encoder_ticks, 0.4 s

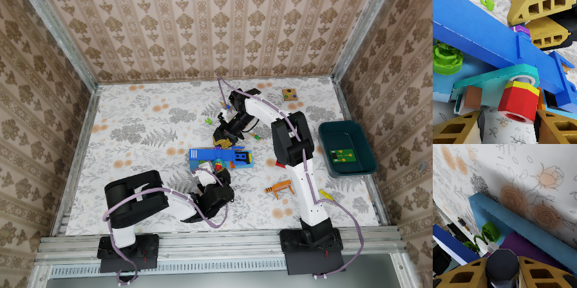R joints 22 138 112 -68 -48 13, 358 -8 65, -35 66 -67, 1 -71 -71, 21. L joints -73 108 36 32 -51 -65, 248 -3 50, 89 -19 -41, 4 -87 49, 40. Camera -138 -9 939, 49 1 -87, -3 -100 -2
2297,3621,3322,1274,1497,2197,21,1215,3275,2463,2412,1464,1313,40

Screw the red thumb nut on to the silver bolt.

2297,3621,3322,1274,1497,2196,18,1221,3264,2460,2453,1464,1317,39
